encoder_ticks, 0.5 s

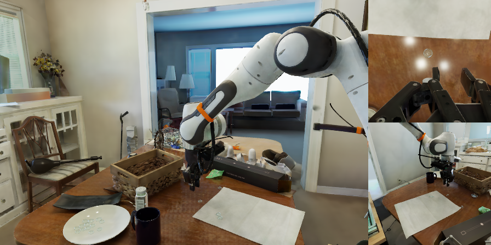R joints -28 29 5 -107 -5 136 -15, 583 -257 85, -2 -1 -100, 11 99 -1, 32. Camera 217 545 533, 45 -87 -20, -89 -46 -1
1724,2379,2107,831,1995,3600,1881,32

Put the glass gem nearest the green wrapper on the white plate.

1699,2405,2103,823,2004,3644,1842,32
